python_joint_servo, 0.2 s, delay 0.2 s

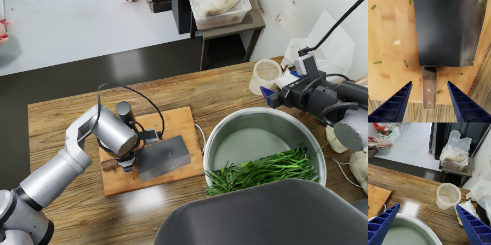R joints 1 -48 -13 -126 -51 61 -86, 439 -323 264, 78 21 -59, 26 -97 0, 103. L joints -53 40 -56 -86 56 84 121, 372 158 64, 0 0 -100, -100 -9 0, 65. Camera 142 20 922, 33 -8 -94, -23 -97 0
right.servo_j([0.016, -0.834, -0.235, -2.203, -0.887, 1.070, -1.496])
right.gripper.move(0.103)
left.servo_j([-0.926, 0.691, -0.980, -1.506, 0.972, 1.458, 2.106])
left.gripper.move(0.065)

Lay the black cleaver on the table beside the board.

left.servo_j([-0.912, 0.663, -0.995, -1.448, 0.951, 1.418, 2.126])
